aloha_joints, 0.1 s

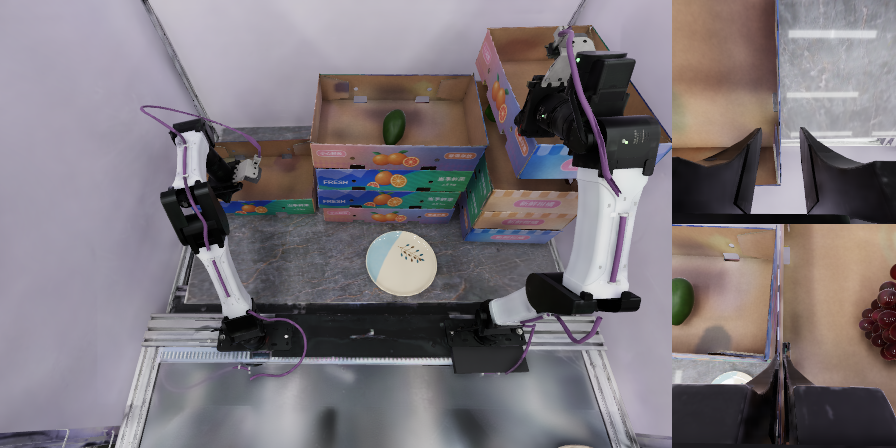R joints 1 84 129 -73 3 2, 325 -302 465, 88 -1 -48, -2 -100 -1, 3. L joints 15 124 117 -87 14 106, 401 400 131, -2 -26 -96, -100 1 1, 36. Camera -180 47 955, 49 3 -87, -1 -100 -5
[0.255, 2.166, 2.042, -1.517, 0.247, 1.843, 0.43, 0.025, 1.474, 2.247, -1.274, 0.048, 0.032, 0.04]

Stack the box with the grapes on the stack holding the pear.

[0.256, 2.160, 2.039, -1.514, 0.246, 1.842, 0.43, -0.003, 1.413, 1.991, -1.041, 0.057, 0.023, 0.00]
